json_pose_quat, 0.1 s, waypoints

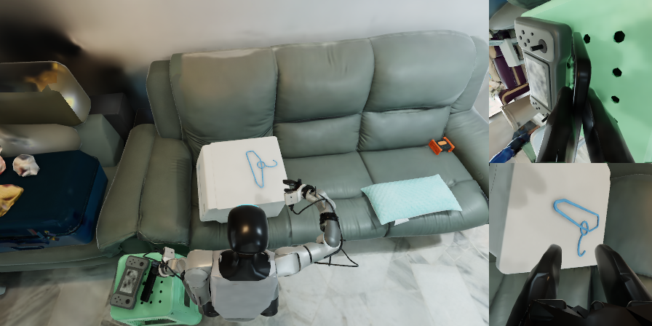R 351 -185 839, 56 63 -53, 59 15 79, 33. L 40 394 656, 3 67 -74, -13 -73 -67, 9. Camera -156 -20 1904, 51 1 -86, -2 -100 -2
{"right": {"position": [0.351, -0.185, 0.839], "rotation": [0.090, 0.446, 0.753, 0.474], "gripper": 0.033}, "left": {"position": [0.040, 0.394, 0.656], "rotation": [0.358, -0.931, 0.066, 0.012], "gripper": 0.009}}

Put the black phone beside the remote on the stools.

{"right": {"rotation": [0.086, 0.442, 0.757, 0.474], "gripper": 0.034}, "left": {"position": [0.028, 0.398, 0.656], "rotation": [0.361, -0.930, 0.068, 0.025], "gripper": 0.000}}
